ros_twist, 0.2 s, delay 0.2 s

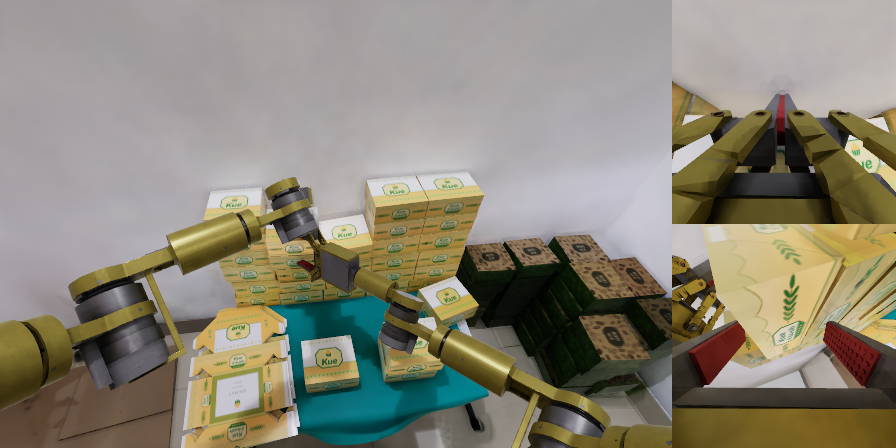R 640 104 298, 64 72 -26, -35 -3 -94, 82. L 766 107 344, 70 2 -71, 9 -99 6, 0. Base. Camera 62 -2 953, 71 1 -70, 1 -100 0

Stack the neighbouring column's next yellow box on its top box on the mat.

right_twist: {linear: {x: 0.006, y: 0.004, z: -0.006}, angular: {x: 0.01, y: -0.31, z: 0.02}}
right_gripper: {position: 0.083}
left_twist: {linear: {x: 0.001, y: -0.002, z: -0.002}, angular: {x: 0.00, y: -0.01, z: 0.00}}
left_gripper: {position: 0.000}
cmd_vel: {linear: {x: 0.000, y: 0.000}, angular: {z: 0.00}}
